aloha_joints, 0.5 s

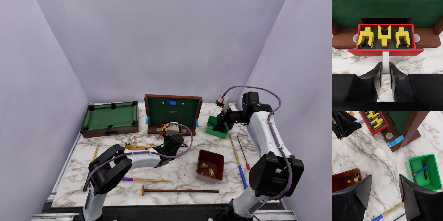R joints -12 96 94 -62 -47 -58, 383 -278 223, 43 66 -62, 84 -55 0, 57. L joints -53 118 71 16 -44 -24, 397 -48 77, 93 -9 -36, -9 -100 2, 12. Camera -96 -5 840, 68 -2 -73, -2 -100 1
[-0.931, 2.056, 1.248, 0.280, -0.760, -0.415, 0.13, -0.208, 1.683, 1.636, -1.088, -0.817, -1.010, 0.64]

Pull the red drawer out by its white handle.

[-0.902, 1.860, 0.972, 0.489, -0.338, -0.141, 0.00, -0.208, 1.683, 1.636, -1.088, -0.817, -1.010, 0.65]
